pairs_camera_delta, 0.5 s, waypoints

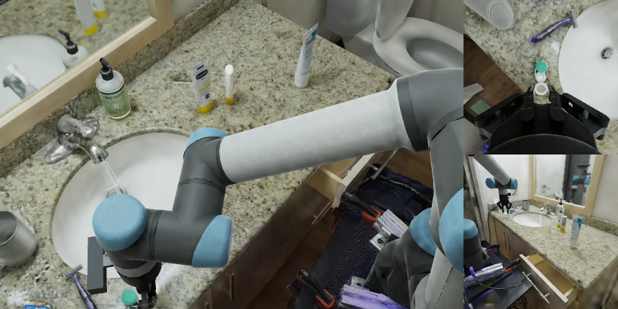R -157 252 864, 0 56 83, -16 -82 55, 28. Camera 921, 0 -57 -82

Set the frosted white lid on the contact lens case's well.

position x=-17 y=+16 z=+16 rotation rx=+0.0 ry=-0.1 rz=+0.2 grip=-28
